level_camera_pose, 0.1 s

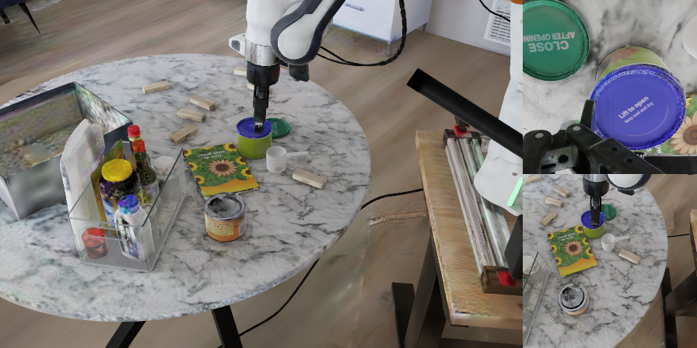R -12 729 1129, -7 100 0, -3 0 -100, 88. Camera 814, -1 62 79, 100 1 0
R497682532493600500497500400088

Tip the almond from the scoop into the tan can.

R510677525483599497509499400088
